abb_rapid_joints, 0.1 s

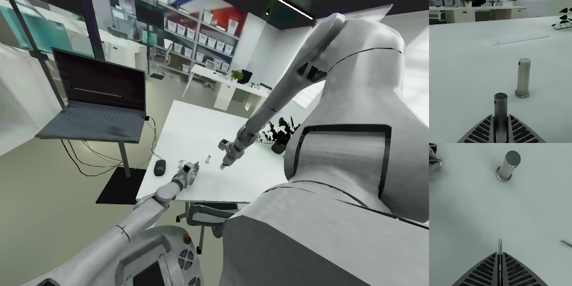R joints 93 -36 150 -122 117 -3 -3, 330 -490 78, 15 -10 -98, 28 -95 14, 2. L joints 35 1 66 -74 -16 10 5, 431 -363 28, 50 -79 -36, -85 -53 0, 12. Base. Head -38 45. Camera 51 -15 659, 53 -59 -61, -53 -79 31
T_ROB_R: MoveAbsJ [93.5,-35.9,150.1,-122.2,117.0,-3.3,-3.5], vmax, fine, tool0;
T_ROB_R: g_MoveTo 1.7;
T_ROB_L: MoveAbsJ [35.5,1.3,66.3,-74.2,-15.9,10.2,5.2], vmax, fine, tool0;
T_ROB_L: g_MoveTo 12.5;
Set_base [0.0,0.0,0.0];
Set_head [-37.9,45.3];

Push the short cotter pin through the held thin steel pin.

T_ROB_R: MoveAbsJ [87.1,-25.6,151.0,-117.0,111.4,3.3,5.1], vmax, fine, tool0;
T_ROB_R: g_MoveTo 0.0;
T_ROB_L: g_MoveTo 0.0;
